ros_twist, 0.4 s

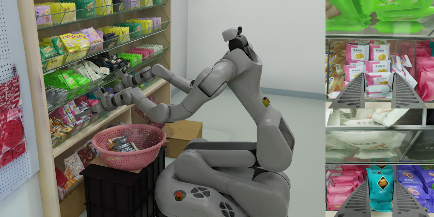R 817 -242 139, 88 0 -48, 0 -100 -1, 66. L 825 1 102, 90 -1 -43, -1 -100 1, 77. Base. Camera -347 1677 858, 35 -87 -34, -93 -37 0

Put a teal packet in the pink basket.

right_twist: {linear: {x: 0.015, y: 0.001, z: -0.008}, angular: {x: 0.00, y: 0.00, z: 0.00}}
right_gripper: {position: 0.067}
left_twist: {linear: {x: 0.018, y: 0.002, z: -0.007}, angular: {x: 0.00, y: 0.00, z: 0.00}}
left_gripper: {position: 0.077}
cmd_vel: {linear: {x: 0.000, y: 0.000}, angular: {z: 0.000}}
